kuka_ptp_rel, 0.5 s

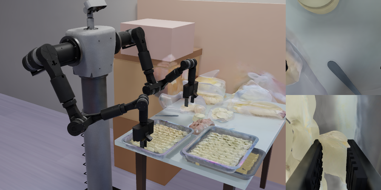R joints -64 93 63 -86 10 111 33, 467 -135 41, 0 0 -100, -6 -100 0, 17. L joints -110 -92 102 -109 -5 131 -14, 473 420 122, -3 -1 -100, -3 -100 1, 80. Camera 1325 -1425 912, -52 78 -34, 83 56 0

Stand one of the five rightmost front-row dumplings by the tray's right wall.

R: PTP_REL {A1 0.03, A2 1.04, A3 -0.38, A4 1.07, A5 -0.75, A6 -0.65, A7 0.37}
R: GRIP(16.4)
